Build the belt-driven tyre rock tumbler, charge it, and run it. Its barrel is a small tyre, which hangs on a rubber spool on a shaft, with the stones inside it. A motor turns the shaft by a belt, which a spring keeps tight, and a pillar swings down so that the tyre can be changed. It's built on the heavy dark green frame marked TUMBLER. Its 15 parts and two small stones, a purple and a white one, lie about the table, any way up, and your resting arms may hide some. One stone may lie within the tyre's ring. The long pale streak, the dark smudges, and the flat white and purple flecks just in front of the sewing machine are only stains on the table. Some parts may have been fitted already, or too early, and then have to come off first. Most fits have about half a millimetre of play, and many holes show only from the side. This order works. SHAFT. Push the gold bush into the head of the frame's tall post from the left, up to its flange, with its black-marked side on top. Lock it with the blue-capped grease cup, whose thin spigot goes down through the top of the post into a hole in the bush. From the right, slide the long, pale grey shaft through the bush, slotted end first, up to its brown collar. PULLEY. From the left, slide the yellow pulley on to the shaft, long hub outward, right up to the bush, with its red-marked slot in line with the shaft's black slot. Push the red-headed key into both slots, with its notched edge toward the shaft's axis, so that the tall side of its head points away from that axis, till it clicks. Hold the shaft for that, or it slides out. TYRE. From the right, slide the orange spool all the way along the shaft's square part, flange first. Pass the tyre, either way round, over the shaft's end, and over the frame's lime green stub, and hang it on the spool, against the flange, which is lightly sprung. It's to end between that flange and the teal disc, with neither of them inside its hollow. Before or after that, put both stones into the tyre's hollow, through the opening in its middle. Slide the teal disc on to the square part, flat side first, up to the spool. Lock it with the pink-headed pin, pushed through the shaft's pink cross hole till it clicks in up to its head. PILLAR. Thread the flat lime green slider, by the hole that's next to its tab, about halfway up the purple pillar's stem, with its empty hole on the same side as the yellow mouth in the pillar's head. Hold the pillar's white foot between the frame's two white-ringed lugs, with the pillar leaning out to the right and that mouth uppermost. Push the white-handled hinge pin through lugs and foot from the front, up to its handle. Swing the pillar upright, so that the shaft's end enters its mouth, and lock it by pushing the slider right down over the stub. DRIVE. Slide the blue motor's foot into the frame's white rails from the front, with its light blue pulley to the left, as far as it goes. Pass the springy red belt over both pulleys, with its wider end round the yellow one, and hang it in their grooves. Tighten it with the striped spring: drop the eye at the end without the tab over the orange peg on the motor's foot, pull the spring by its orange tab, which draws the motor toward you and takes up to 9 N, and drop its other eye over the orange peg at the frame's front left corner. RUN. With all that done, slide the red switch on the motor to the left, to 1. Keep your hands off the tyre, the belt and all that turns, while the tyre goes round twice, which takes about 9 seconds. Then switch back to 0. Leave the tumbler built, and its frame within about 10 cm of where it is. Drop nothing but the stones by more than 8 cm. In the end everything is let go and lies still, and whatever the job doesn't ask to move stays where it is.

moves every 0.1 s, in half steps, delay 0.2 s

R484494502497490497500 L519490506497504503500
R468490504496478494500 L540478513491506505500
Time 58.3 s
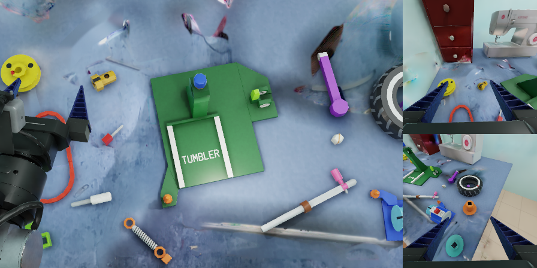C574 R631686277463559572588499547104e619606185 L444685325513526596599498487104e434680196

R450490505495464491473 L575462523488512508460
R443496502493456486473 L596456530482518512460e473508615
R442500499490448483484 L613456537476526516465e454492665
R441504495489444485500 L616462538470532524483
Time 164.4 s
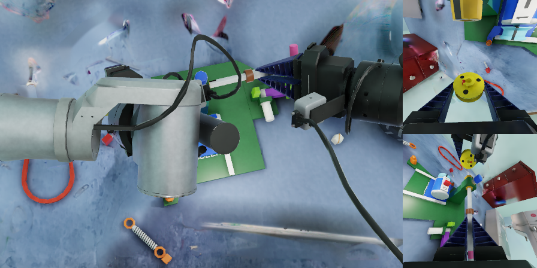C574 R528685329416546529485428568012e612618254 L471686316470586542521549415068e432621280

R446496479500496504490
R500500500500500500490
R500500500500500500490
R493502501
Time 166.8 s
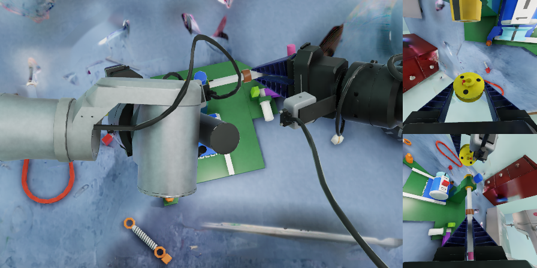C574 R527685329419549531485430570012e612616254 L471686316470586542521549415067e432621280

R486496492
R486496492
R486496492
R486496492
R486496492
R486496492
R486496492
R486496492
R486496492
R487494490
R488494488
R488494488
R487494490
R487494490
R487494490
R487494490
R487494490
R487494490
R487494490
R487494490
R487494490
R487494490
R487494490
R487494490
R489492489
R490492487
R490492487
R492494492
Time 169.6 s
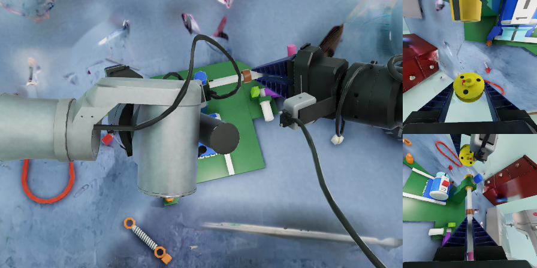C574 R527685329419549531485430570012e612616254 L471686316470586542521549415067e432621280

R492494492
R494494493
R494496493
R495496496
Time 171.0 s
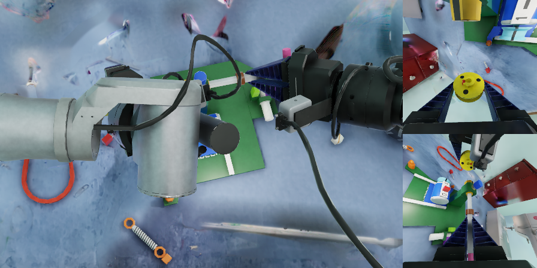C574 R523684327417548530485430570012e612616254 L471686316470586542521549415067e432621280

R477504497
R477504497
R477504497
R477502497
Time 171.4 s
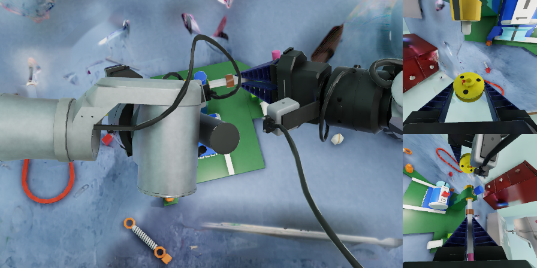C574 R519684326417548530485430570012e611616256 L471686316470586542521549415067e432621280

R479502498
R484502497e496508505
R484502497e497508503
R486502498
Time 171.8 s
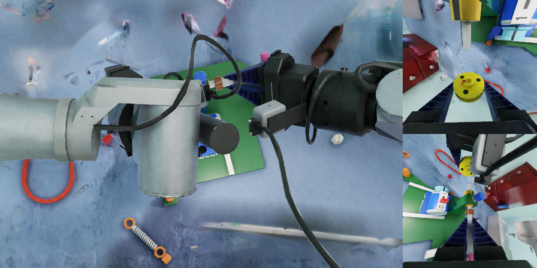C574 R514684325418548530484430570012e610615257 L471686316470586542521549415067e432621280

R486502498
R494502499
R494502499
R494500498
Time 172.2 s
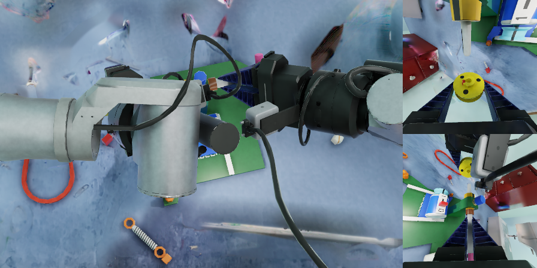C574 R513684325418548530485430570012e609616258 L471686316470586542521549415067e432621280

R494500498
R494500498
R494500498
R494500498
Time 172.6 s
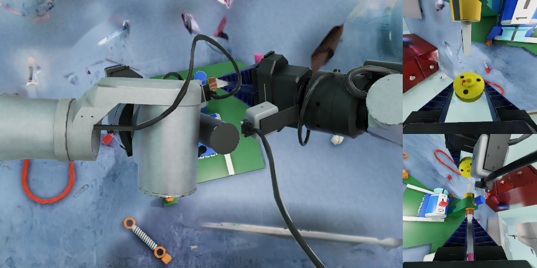C574 R513684325418548530485430570012e609616258 L471686316470586542521549415067e432621280

R494500498
R494500498
R494500498
R494500498
R494500498
R494500498
R494500498502498501516
R494500498502498501516
R497502501500500500513
R503504503
R506504507
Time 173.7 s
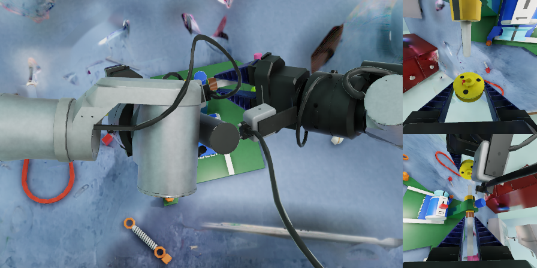C574 R511684324417548529484430570026e609616258 L471686316470586542521549415067e432621280

R505502504
R503502503
R518490494
R536478487
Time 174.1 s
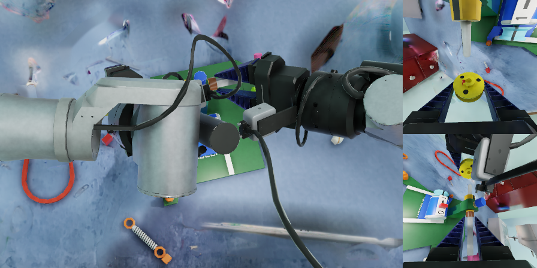C574 R512684324417548530484430569026e610616257 L471686316470586542521549415067e432621281

R556470487492498503500 L516500504
R565470491482494506500 L531500509e537464509
R580478512471494507512 L540500508e548458510
R581482524461492510512 L535496515501500503490
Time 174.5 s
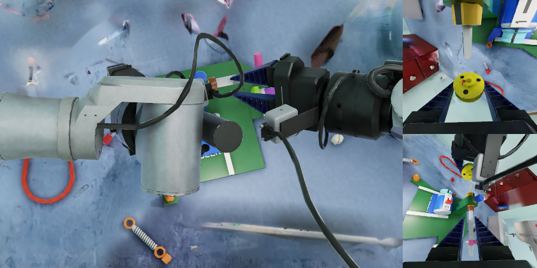C574 R521679321416548524483434573026e612614254 L474686316471586541521548415067e435620281

R572490535459492509507 L535500510
R561498537462492508500 L534500508499498502490e544476504
R543506531469492506500 L520500504e532466501
R530508528473496506500 L506496507
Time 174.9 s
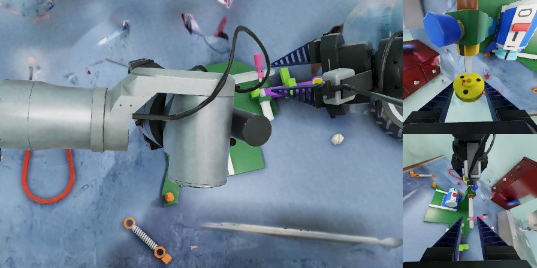C574 R535677325411546502480457588038e607617260 L481686318469586541521548415067e442615282

R513510521481498503500 L497500501
R502512516488500502500
R496508509493500501500 Le510466498
R498506506494500499500 Le512458497
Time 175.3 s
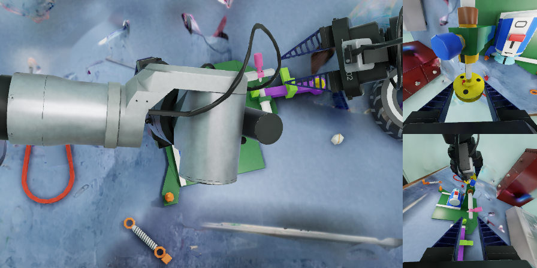C574 R538680328410543493478470593038e595623270 L482686319469586541521549415067e445610282

R500502504 L498494506
hold
hold
hold
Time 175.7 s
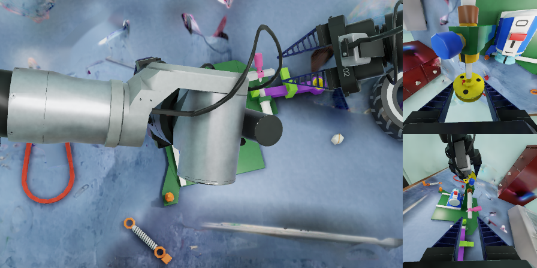C574 R538680329410543492478472594038e591626272 L482686319469585541521549415067e446607282

hold
hold
hold
hold
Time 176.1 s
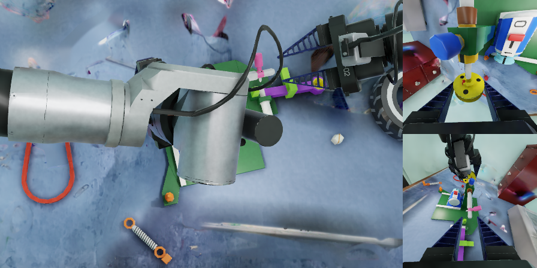C574 R538680329410543492478472594038e590626272 L482686319469586541521549415067e446606282

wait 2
R485510500495498502492
R472520499490498502492
R471520501494500499495e477516508
R480514502
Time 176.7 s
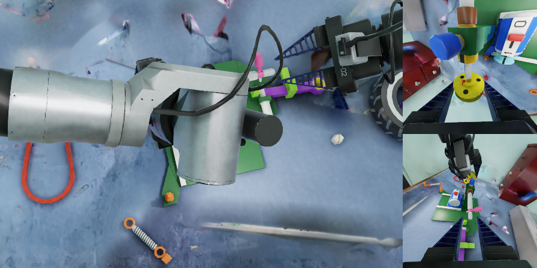C574 R534683328410541489477476594031e587628274 L482686319469586541521549415067e446606282

R485504500501500503469
R494502498499500502469
R500500500500502500483
R500500500500502500489
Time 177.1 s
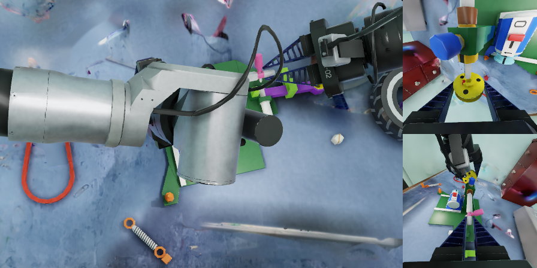C574 R532684328410542489477477595012e585629274 L482686319469586541521549415067e446606282

R500500500499500502489
R500500500499500502489
R496498500
R492498499
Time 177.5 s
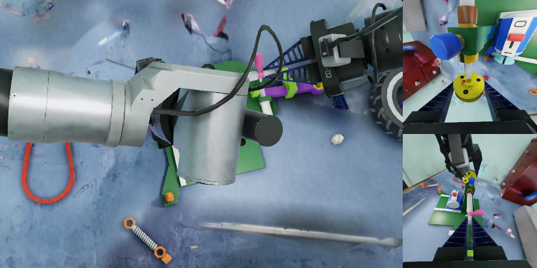C574 R532684329410542489478477595012e585629274 L482686319469586541521549415067e446606282

R493500497
R494500498
R494500498
R494500498
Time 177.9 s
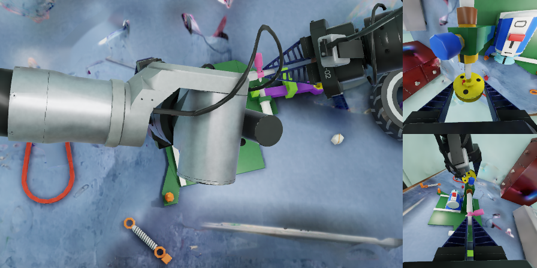C574 R532684329410542490478477595012e587629274 L482686319469586541521549415067e447606282

R494500498
R494500498
R494500498
R494500498
R494500498
R494498498
R494498498
R494498498
R494498498
R494498498 L506498502497502501490
R494498498 L512496503495504502490
R494498498 L516498503
R494498498 L514500502e519480497
R494498498 L511500500e519476497
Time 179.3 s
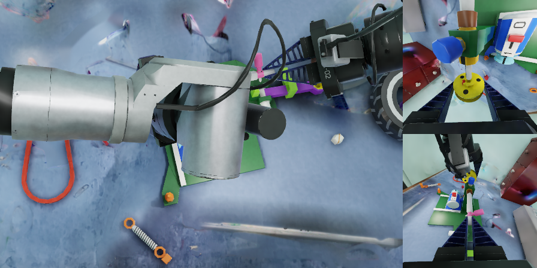C574 R532684329410542490479477595012e587629274 L483685319468586540519547414067e448605282

R494498498 L509496504
R494498498 L510500502
R494498498 L513502501
R494498498 L510502502
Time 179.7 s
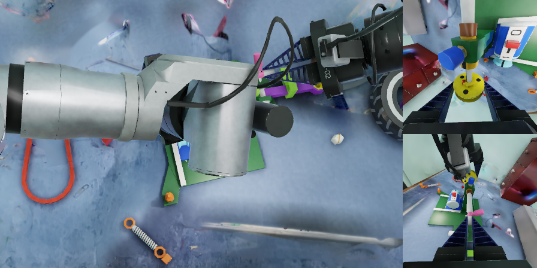C574 R532684329410542490479477595012e587629274 L485685320468586540520547414067e450603281

R494498498 L510502502
R494498498 L508502501e507492499
R494500498 L508502501
R494500498 L508502501
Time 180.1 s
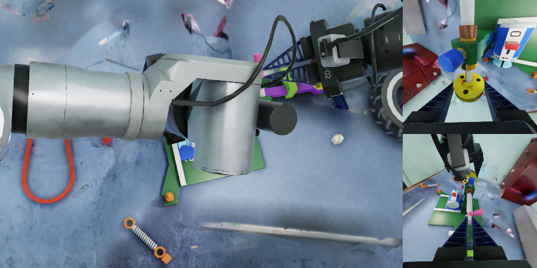C574 R532684329410542490479477595011e587629274 L485685320468586539520547414067e451603281

R494498498 L508502501
R494498498 L508502501
R494500498 L508502501
R494500498 L508502501
R494500498 L508502501
R494500498 L508502501
R494500498 L508502501
R494500498 L508502501
R494500498 L507500499
R494500498 L506500496
R494498498 L503498497
R494498498 L501496498
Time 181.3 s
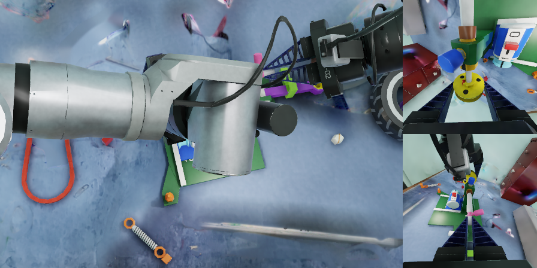C574 R532684329410542490479477595011e587629274 L486685320468586540519547414067e452602281

R494500498 L502496501
R494500498 L502498505e508486497
R494498498 L502502505e508488497
R494498498 L499502506
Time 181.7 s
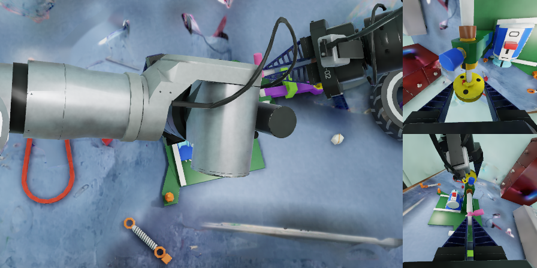C574 R532684329410542490479477595012e587629274 L486685320469587539520546414067e451601281

R494498498 L500504504
R494498498 L501506503
R494498498 L503506499
R494498499 L503506497
R494500499 L504502495
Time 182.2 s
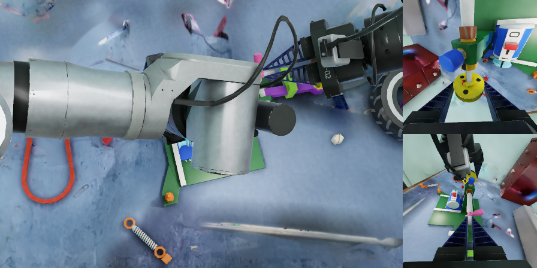C574 R532684328410542490479477595012e587629274 L485685320469586539520547414067e452600281

R494500499 L504500495
R494500498 L509500499
R494498498 L509500504
R494498498 L509502504
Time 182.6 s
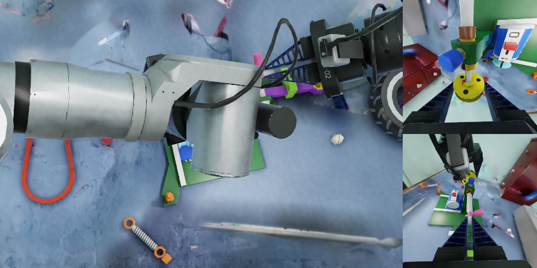C574 R532684329410542490479477595012e587629274 L486685320468586540520547414067e452600281

R494500498 L510502502
R494500498 L510502502
R494500498 L506502502
R494500498 L504502502
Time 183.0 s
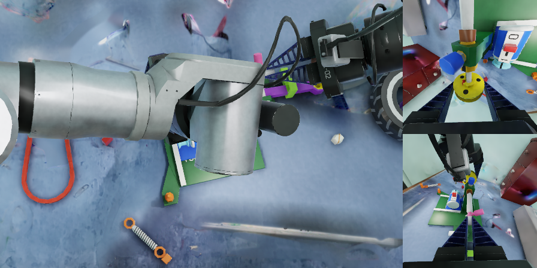C574 R532684328410542490479477595012e587629274 L486685320468586539520547414067e454600281

R494500498 L504500502
R494500498 L504500502
R494500498 L504502502
R494500498 L504502502
R494500498
R494500498
R494500498
R494500498
R494500498 L512502503
R494500498 L520502504
R494500498 L524502506
R494500498 L524502506
R494500498 L524502506
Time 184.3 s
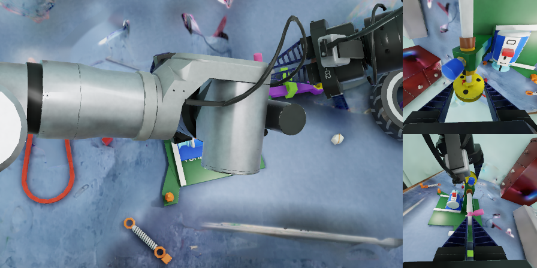C574 R532684328410542490479477595011e587629274 L489685320468586540519547414067e456601280

R494500498 L524502506
R494500498 L520502504
R494500498 L516502503
R494500498e497500501 L510500502e506508501
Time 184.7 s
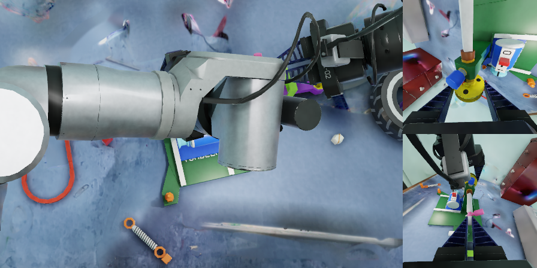C574 R532684328410542490479477595011e587629274 L493685321468586540519547414067e459602280

R494500498 L510500502
R494500498e497500501 L506502501e504512502
R494498498 L508502501
R494498498 L508502501
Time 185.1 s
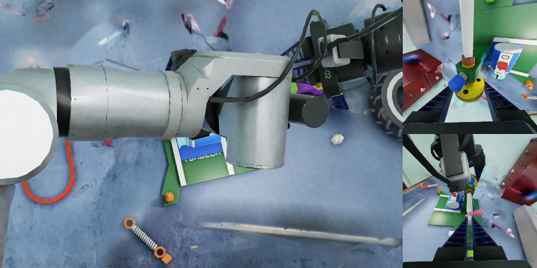C574 R532684328410542490479477595012e587629274 L495685322468586540519547414067e461603280

R494498498 L506502501
R494498498 L506502501
R494498498 L506502501
R494498498 L506502501
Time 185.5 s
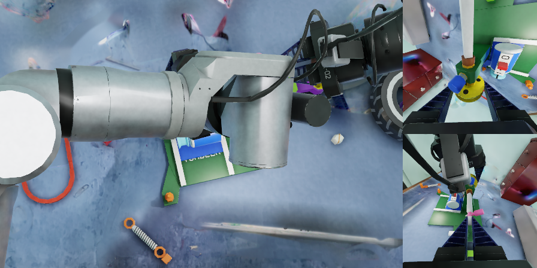C574 R532684328410542490479477595011e587629274 L495685322468586539519547414067e461604280

R494498498 L506502501
R494498498 L506502501
R494498498 L506502501
R494498498 L506502501
R494498498 L506502501
R494498498 L506502501
R494498498 L506502501
R494498498 L506502501
R494498498 L506502501500502500514
R494498498 L506502501500502500510
R494498498 L489492491501502498508
R494498498 L466480479
R494498498 L457476469502490494500
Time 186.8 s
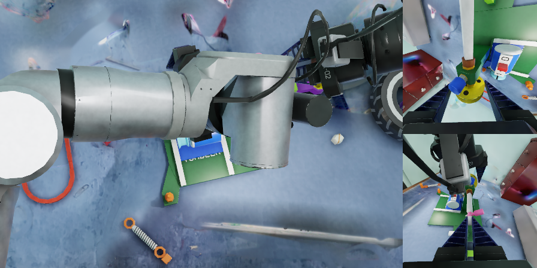C574 R532684328410542490479477595012e587629273 L494685321469586540519547414077e459603280

R494498498 L461478459505478489500
R494498498 L464484457507462483461e462472497
R494498498 L469488456509450478461e465474496
R494498499512498503490 L471492461511444479474
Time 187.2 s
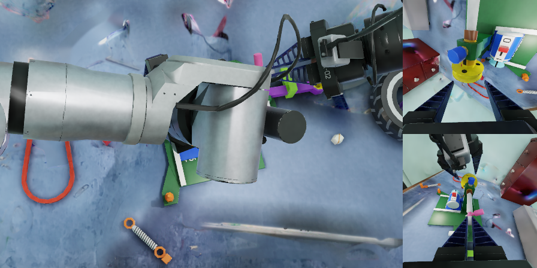C574 R532684328410542490479477595012e588628273 L486681314469587538538548421064e450599280

R494498499522498505490 L476496464511444479493
R494498498527498507490 L479500467511444479500
R495498496529498508490 L480500470509442478500
R495498496529500508490 L482502475510442481500
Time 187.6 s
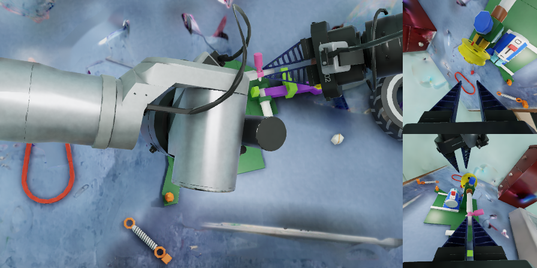C574 R531684329409541495479463591012e593628270 L481680307469589533575544450038e444596280

R495498496529500508490 L483504478510442481500
R495498496529498508490 L483506478510442482500e480488496
R497498497529498508490 L484504482510442482500e483488495
R497500497529500508490 L484504487511442485500
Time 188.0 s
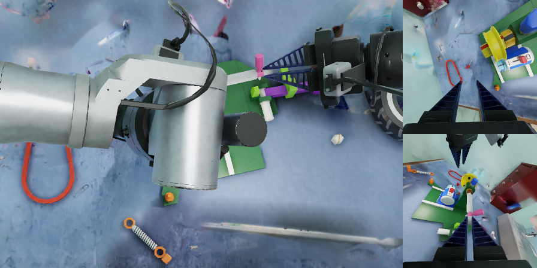C574 R531684329407536504481443580012e601628264 L477680302470592526594533492038e439596280

R497500497529500508490 L486508487510440487500
R497500497529498508490 L488510488508440486500
R497500497529498508490 L486510492508438486500
R497500497529500508490e507510490 L487510495507438488500
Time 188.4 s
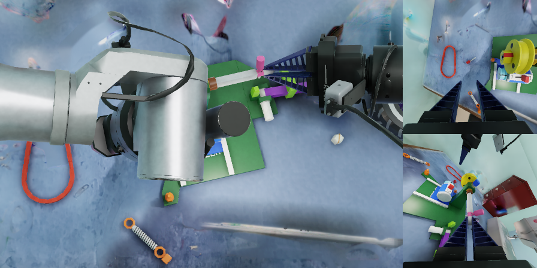C574 R531684329405530511484425565012e604631260 L475682300470593521591522536038e435595279

R497500497529500508490e504508491 L489512495509438489500
R497502497527498507490 L487512499508438491500
R497502497527498507490 L486514498506438492500
R497502497522500505490 L487516501508436492500
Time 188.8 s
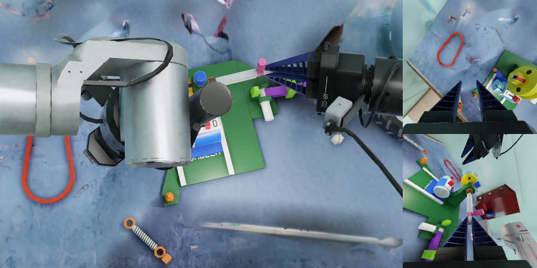C574 R531684329404521517489412547012e605634257 L472684300470595513566510575038e432596279

R497502497516500504490 L488518503508438492500
R497502497507498503490 L488518503505438493500
R497502497 L487520505505436493500
R497502497 L485522509506436496500
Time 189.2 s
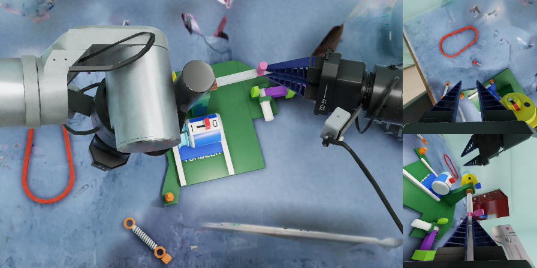C574 R531684329403516519492407536012e605638255 L470687300472596505525502597038e429598278

R497500497 L485524509505436498500
R497500497 L486526512503436497500e490532502
R497500497 L487528514503436497500e488536502
R497500497 L489532517503438497500
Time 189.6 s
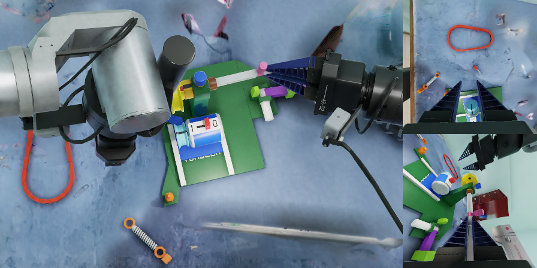C574 R531684329403516519492407536012e605638256 L468691303475597496477498597038e427602279

R497500497 L490536519503440499500
R497500497 L489536515502448501500
R497500497 L488536512502458501500
R497500497 L492530509500472500500
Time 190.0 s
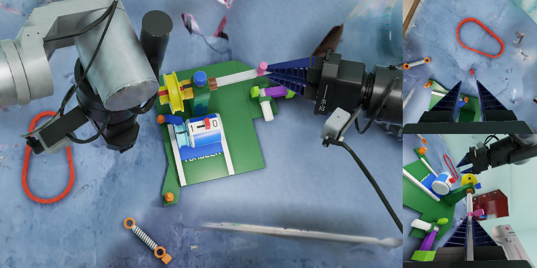C574 R531684329403516519492407536012e605638256 L466698307479597489438495578038e426607279

R497500497 L493526506500480500500
R497500497 L497514501500490500500
R497500497 L499506497
R497500497
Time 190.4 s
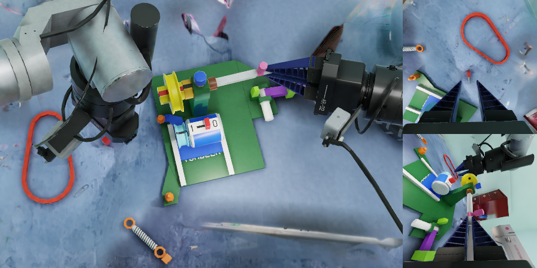C574 R531684329403516519492407536012e605638256 L464703308481597487427495568038e426610279

R497500497
R497500497
R497500497
R497500497
R497500497
R497500497
R497500497
R497500497
R497500497
R497500497
R497500497 L496522498497498497500
R497500497 L493544497494498493500
R497500497 L492552494495498496500
R497500497 L493548495
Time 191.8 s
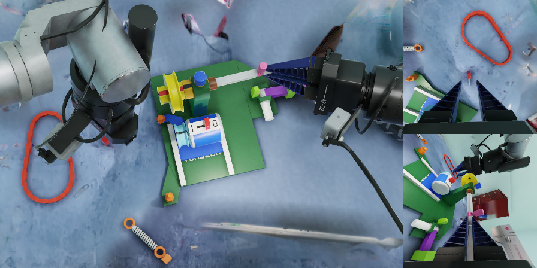C574 R531684329403516519492407536012e605638256 L464707308483597485426498568038e426613279

R497500497 L498536495
R497500497 L497526497
R497500497 L501512498500500500462
R497500497 L500504500500500500462
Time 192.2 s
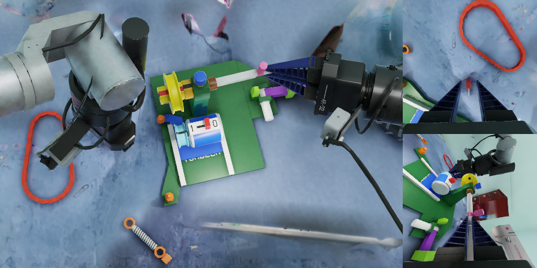C574 R531684329403516519492407536012e605638256 L463715307484597484426499567038e426617279

R497500497 L497504501500500500476
R497500497 L497498501500500500491
R497500497 L500498500500500500491
R497500497 L500498500500500500491
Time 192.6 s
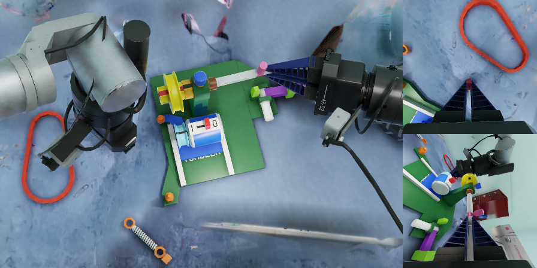C574 R531684329403516519492407536012e605638256 L463715307484597484426499568010e426617279

R497500497
R497500497
R497500497
R497500497
R497500497
R497500497
R497500497
R497500497
R497500497
R497500497
R497500497
R497500497
R497500497
R497500497 L500476500
R497500497 L500452500
R497500497 L504420506504512500491
R497500497 L508404508506526501491
R497500497 L517396516512546503491
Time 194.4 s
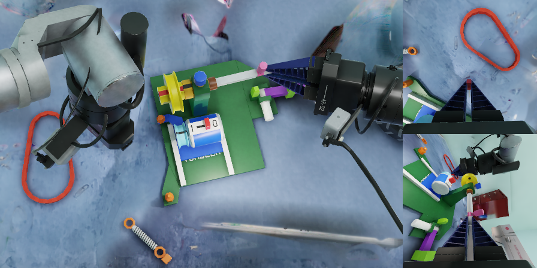C574 R531684329403516519492407536011e605638256 L462706307483597485428498570011e425612279

R497500497 L524398521515560506491
R497500497 L541418526514558504491e519466502
R497500497 L553438529512550503491e530480506
R497500497 L552466520507532503491
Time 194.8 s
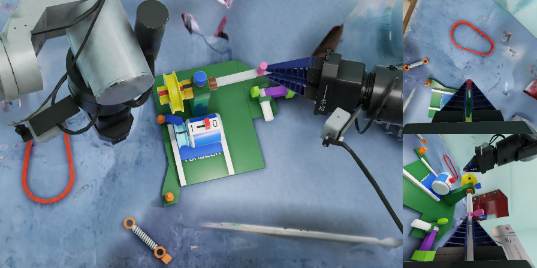C574 R531684329403516519492407536011e605638256 L467686311477597501459489591011e427602278

R497500497 L546480515506516502491
R497500497 L524494510
R497500497 L508496506
R497500497
